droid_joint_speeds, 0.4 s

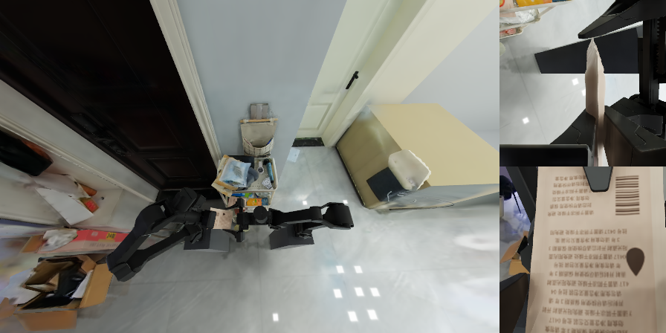R joints 82 78 26 44 -5 -12, 41 109 399, 5 99 -14, 98 -2 19, 86. L joints -50 36 61 -83 19 -41, 36 158 453, 8 -61 -79, -29 -77 56, 2. Camera -107 -1 1094, 53 -2 -85, -4 -100 0

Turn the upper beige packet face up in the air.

[0.00, -0.06, -0.04, -0.03, 0.00, 0.00, 0.00, 0.00, 0.00, 0.00, 0.00, 0.00, 0.00, 1.00]
